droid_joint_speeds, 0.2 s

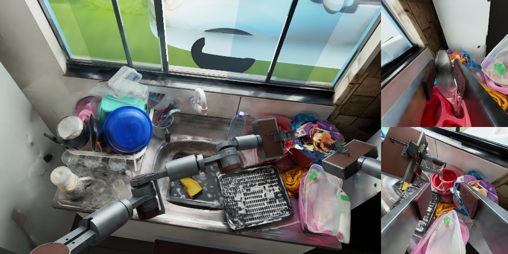R joints -36 24 58 -116 85 68 3, 538 -357 321, 58 49 -65, 64 -77 -1, 41. L joints -136 -112 157 -59 -27 20 12, 615 -276 258, 40 -89 -23, -89 -32 -33, 25. Camera -7 43 1299, 50 7 -86, 14 -99 0

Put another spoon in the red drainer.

[0.00, 0.00, 0.00, 0.00, 0.00, 0.00, 0.00, 0.50, 0.25, -0.06, -0.19, 0.17, -0.24, -0.12, 0.65, 0.89]
